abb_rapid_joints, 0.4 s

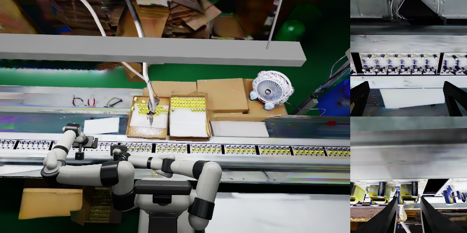R joints -9 -36 -83 -41 -111 1 -73, 354 311 -11, 59 -1 -81, 3 100 1, 28. L joints -43 84 -54 -92 -103 -61 8, 308 479 119, 0 1 -100, -1 100 1, 89. Camera -111 -29 1288, 48 -1 -88, 2 -100 2
T_ROB_R: MoveAbsJ [-9.0,-35.8,-83.3,-41.3,-111.4,1.3,-73.0], vmax, fine, tool0;
T_ROB_R: g_MoveTo 27.6;
T_ROB_L: MoveAbsJ [-43.1,84.1,-54.1,-91.7,-102.6,-61.3,7.7], vmax, fine, tool0;
T_ROB_L: g_MoveTo 89.2;

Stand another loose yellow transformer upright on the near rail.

T_ROB_R: MoveAbsJ [-15.0,-29.7,-82.5,-54.8,-106.5,-0.9,-79.4], vmax, fine, tool0;
T_ROB_R: g_MoveTo 28.2;
